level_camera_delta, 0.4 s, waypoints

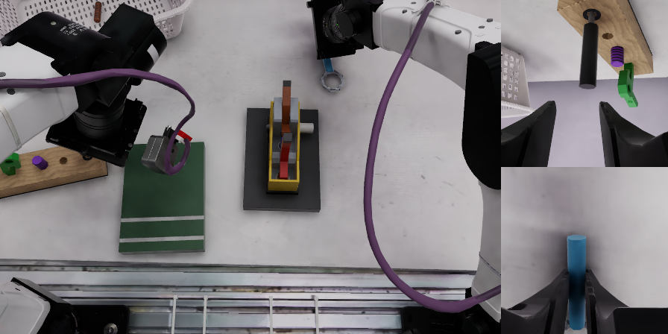R 133 672 490, -11 82 56, 98 1 18, 13. L -256 556 274, -33 93 15, -27 6 -96, 38. Camera 690, -1 93 36, 100 1 0

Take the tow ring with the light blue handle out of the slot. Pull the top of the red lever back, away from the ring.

R501502498498500499487 L483514496496500509499
